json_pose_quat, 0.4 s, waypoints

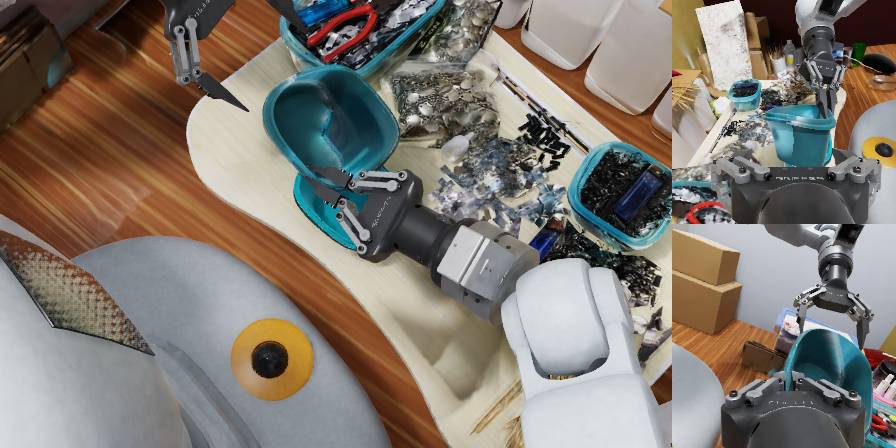R 329 78 170, -17 93 -34, 90 28 33, 8. L 371 175 198, 26 -77 -58, -97 -22 -13, 101. Camera 126 -188 930, 23 26 -94, 75 -67 0
{"right": {"position": [0.329, 0.078, 0.170], "rotation": [0.366, -0.404, -0.712, -0.442], "gripper": 0.008}, "left": {"position": [0.371, 0.175, 0.198], "rotation": [0.238, 0.677, -0.576, 0.392], "gripper": 0.101}}

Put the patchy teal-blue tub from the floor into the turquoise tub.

{"right": {"position": [0.331, 0.048, 0.165], "rotation": [0.333, -0.506, -0.729, -0.320], "gripper": 0.000}, "left": {"position": [0.343, 0.234, 0.191], "rotation": [0.185, 0.774, -0.434, 0.422], "gripper": 0.102}}
